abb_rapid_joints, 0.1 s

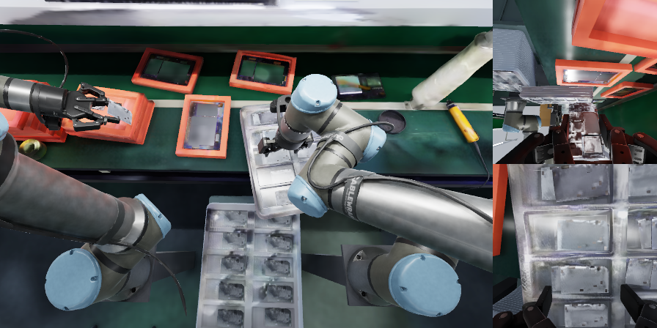R joints -36 -90 -131 -44 92 45, 347 -96 77, 4 7 -100, 16 -99 -6, 88. L joints -41 -98 -114 -111 51 -26, 419 377 179, 8 -87 -49, 100 9 1, 43. Camera 64 5 751, 34 1 -94, 1 -100 0
T_ROB_R: MoveAbsJ [-35.9,-90.1,-131.0,-44.5,91.9,45.0], vmax, fine, tool0;
T_ROB_R: g_MoveTo 87.6;
T_ROB_L: MoveAbsJ [-41.3,-97.7,-113.8,-110.7,50.8,-26.4], vmax, fine, tool0;
T_ROB_L: g_MoveTo 42.8;

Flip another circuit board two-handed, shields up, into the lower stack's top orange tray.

T_ROB_R: g_MoveTo 83.6;
T_ROB_L: g_MoveTo 36.1;
